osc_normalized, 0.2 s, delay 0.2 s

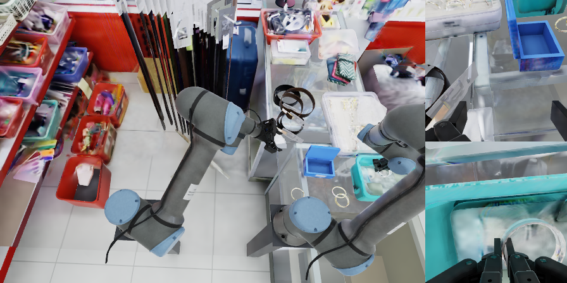R 298 -777 103, 0 0 -100, -6 -100 0, 6. L 423 -321 111, -3 -81 -58, -99 9 -6, 87. Camera -192 6 1241, 47 1 -88, 4 -100 0

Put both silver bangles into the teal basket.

[0.001, 0.000, -0.020, 0.000, 0.000, 0.000, 0.94, 0.000, 0.000, 0.000, 0.000, 0.000, 0.000, -1.00]
